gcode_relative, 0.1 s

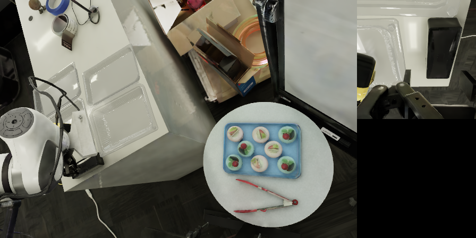R 436 428 87, -20 40 -89, -89 -46 0, 67. Camera 465 -190 717, 16 39 -91, 9 -92 -38

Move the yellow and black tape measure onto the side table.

G91 G1 X11.6 Y6.3 Z10.6 A-0.1 B0.1 C-3.5 S76.9
